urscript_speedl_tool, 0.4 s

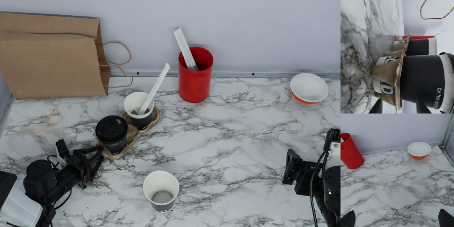R 296 649 325, 4 41 91, 99 12 -10, 94. L -217 815 425, 64 20 74, 13 -98 16, 40. Camera 864, -2 82 57, 100 2 0

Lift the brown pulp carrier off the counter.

speedl(in_tool([0.000, 0.000, 0.000, 0.00, 0.00, 0.00]), a=5) # right
rq_move(0) # right
speedl(in_tool([0.000, -0.001, 0.000, 0.00, 0.03, 0.00]), a=5) # left
rq_move(145) # left
